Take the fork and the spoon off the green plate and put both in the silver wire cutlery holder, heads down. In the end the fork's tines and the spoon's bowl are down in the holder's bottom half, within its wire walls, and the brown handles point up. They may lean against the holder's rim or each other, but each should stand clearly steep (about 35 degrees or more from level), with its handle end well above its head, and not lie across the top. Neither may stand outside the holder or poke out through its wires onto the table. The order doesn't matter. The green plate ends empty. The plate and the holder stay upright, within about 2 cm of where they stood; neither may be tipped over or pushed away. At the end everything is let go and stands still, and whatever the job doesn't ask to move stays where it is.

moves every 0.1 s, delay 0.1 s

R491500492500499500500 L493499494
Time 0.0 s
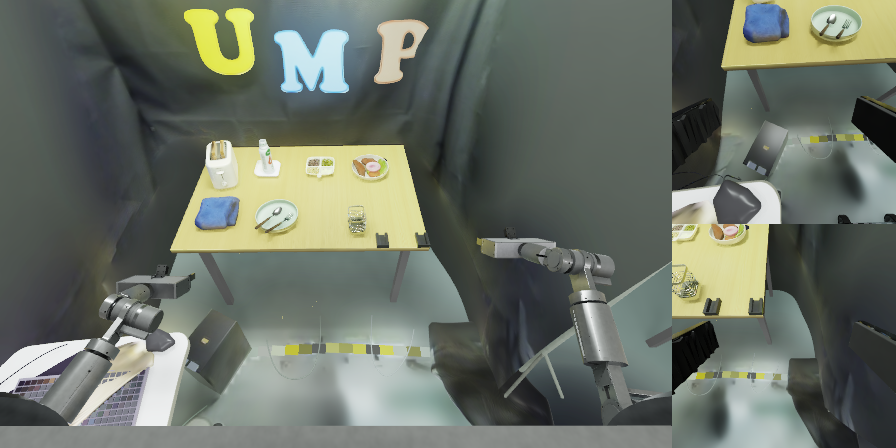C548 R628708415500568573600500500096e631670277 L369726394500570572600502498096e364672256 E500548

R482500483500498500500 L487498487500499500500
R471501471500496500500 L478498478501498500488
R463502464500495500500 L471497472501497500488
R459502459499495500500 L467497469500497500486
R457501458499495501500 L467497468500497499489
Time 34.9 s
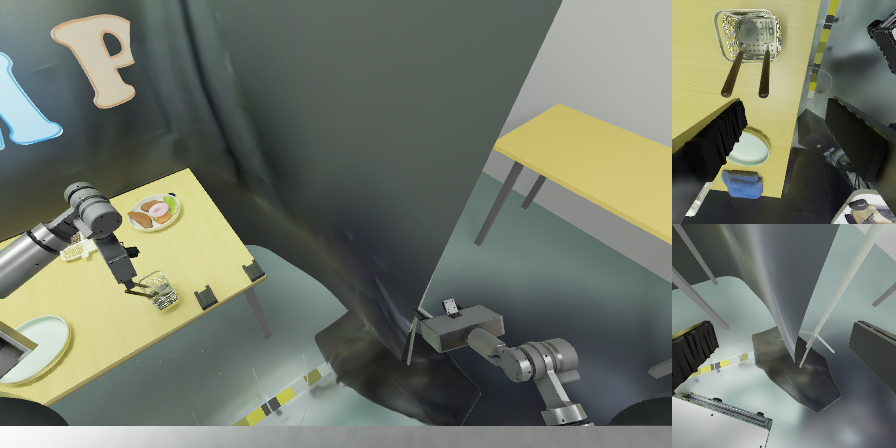C549 R565705354481568571597500526096e609663225 L351691369484598494568507427057e323636308 E500548

done
